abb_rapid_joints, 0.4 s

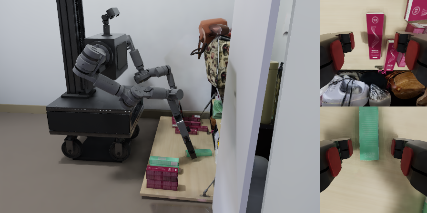R joints 146 -108 21 28 -146 58 38, 555 -78 30, 35 8 -93, 21 -98 -1, 106. L joints -109 -83 144 -100 -8 97 124, 478 271 87, 25 0 -97, 4 100 1, 106. Camera 516 -1777 973, -10 93 -34, 99 10 0
T_ROB_R: MoveAbsJ [146.1,-108.3,21.3,28.1,-145.5,58.1,37.7], vmax, fine, tool0;
T_ROB_R: g_MoveTo 106.0;
T_ROB_L: MoveAbsJ [-109.0,-83.2,144.4,-100.4,-7.5,97.4,124.0], vmax, fine, tool0;
T_ROB_L: g_MoveTo 106.0;

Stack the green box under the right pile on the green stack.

T_ROB_R: MoveAbsJ [146.4,-108.6,18.5,26.3,-142.6,55.7,37.9], vmax, fine, tool0;
T_ROB_R: g_MoveTo 35.3;
